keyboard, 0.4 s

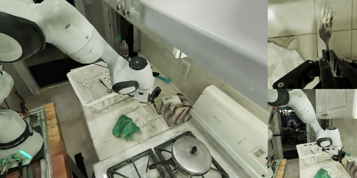R 101 635 565, 25 93 27, 87 -34 36, 8. Camera 712, 0 69 72, 100 0 0

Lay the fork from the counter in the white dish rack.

> a44 r74 s16 k1 q3 j2 x8
